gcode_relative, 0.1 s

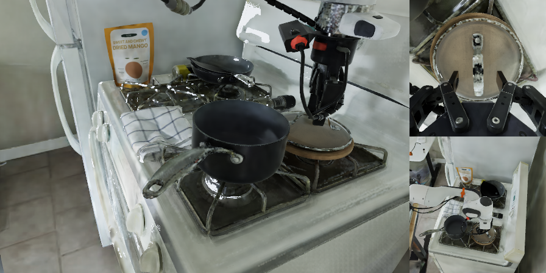R 740 -119 91, 1 0 -100, 74 68 0, 62. Camera 223 -380 349, 54 66 -52, 79 -62 4

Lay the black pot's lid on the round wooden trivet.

G91 G1 X-2.2 Y0.3 Z17.6 A0.0 B0.2 C0.0 S74.7
